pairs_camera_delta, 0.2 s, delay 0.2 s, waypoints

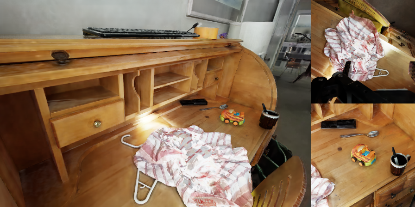R 304 -77 175, -6 75 65, -34 60 -72, 89. Camera 439, 4 -90 -43

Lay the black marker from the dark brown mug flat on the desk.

position x=-33 y=+19 z=+59 rotation rx=-10.2 ry=-5.2 rz=-1.9
